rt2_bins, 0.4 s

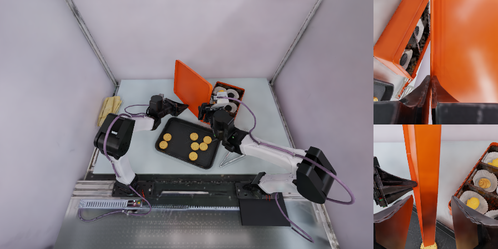R 339 -54 244, 96 24 -13, 22 -96 -17, 49. L 424 45 144, 65 -69 -31, 32 -12 94, 2. Camera -119 13 857, 51 3 -86, 1 -100 -3

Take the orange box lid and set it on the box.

0 128 128 128 128 127 128 96 128 128 128 128 128 128 255
